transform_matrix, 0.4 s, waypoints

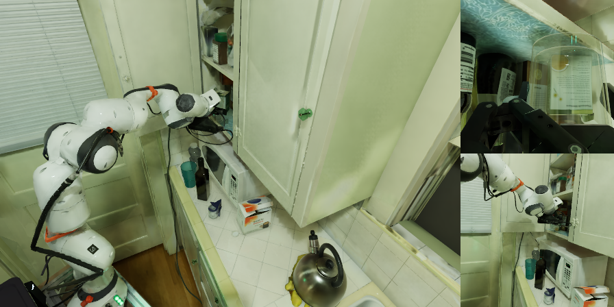R 767 85 443, 81 28 -51, -32 95 0, 77. Camera -77 -654 1006, 64 49 -59, 61 -79 1
matrix: -0.486 -0.321 0.813 0.767 -0.166 0.947 0.275 0.085 -0.858 -0.001 -0.514 0.443; gripper: 0.077

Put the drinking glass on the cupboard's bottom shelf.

matrix: -0.481 -0.231 0.846 0.838 -0.115 0.973 0.200 0.081 -0.869 -0.001 -0.494 0.437; gripper: 0.037
